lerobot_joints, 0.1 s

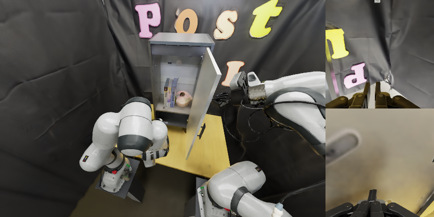R joints 35 -74 -23 -153 16 119 -50, 292 -181 700, 31 75 -59, 92 -38 1, 0. L joints -92 31 20 -162 74 87 -8, 330 271 351, 83 50 26, -52 85 1, 12. Camera -192 -57 1061, 70 19 -69, 25 -97 0
{"right_j1.pos": 35.4, "right_j2.pos": -74.3, "right_j3.pos": -22.7, "right_j4.pos": -152.5, "right_j5.pos": 16.2, "right_j6.pos": 118.9, "right_j7.pos": -50.1, "right_grip.pos": 0, "left_j1.pos": -91.5, "left_j2.pos": 30.5, "left_j3.pos": 19.7, "left_j4.pos": -161.7, "left_j5.pos": 74.1, "left_j6.pos": 86.8, "left_j7.pos": -7.5, "left_grip.pos": 13}

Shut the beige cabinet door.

{"right_j1.pos": 36.1, "right_j2.pos": -73.1, "right_j3.pos": -13.9, "right_j4.pos": -157.2, "right_j5.pos": 21.1, "right_j6.pos": 129.6, "right_j7.pos": -43.3, "right_grip.pos": 0, "left_j1.pos": -91.6, "left_j2.pos": 30.7, "left_j3.pos": 19.8, "left_j4.pos": -161.7, "left_j5.pos": 74.1, "left_j6.pos": 86.8, "left_j7.pos": -7.6, "left_grip.pos": 13}
